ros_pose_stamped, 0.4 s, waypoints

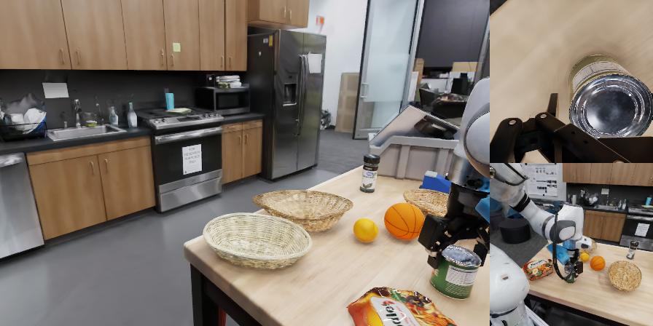R 298 -67 48, 0 0 -100, 36 93 0, 87. Camera 65 494 398, 85 -43 -31, -45 -89 1
pose: {position: {x: 0.2979, y: -0.0673, z: 0.0483}, orientation: {x: -0.182, y: -0.983, z: -0.001, w: 0.001}}
gripper: {position: 0.0869}

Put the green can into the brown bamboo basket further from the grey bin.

gripper: {position: 0.0276}
